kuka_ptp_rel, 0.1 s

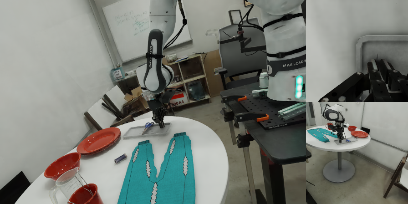R joints -20 43 0 -118 -1 163 -5, 533 -187 18, 0 0 -100, 25 97 1, 12. Camera 346 679 439, 21 -93 -30, -95 -11 -30

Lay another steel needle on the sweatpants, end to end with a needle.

PTP_REL {A1 -0.03, A2 -0.08, A3 0.00, A4 -0.04, A5 0.00, A6 -0.04, A7 -0.03}
GRIP(12.0)
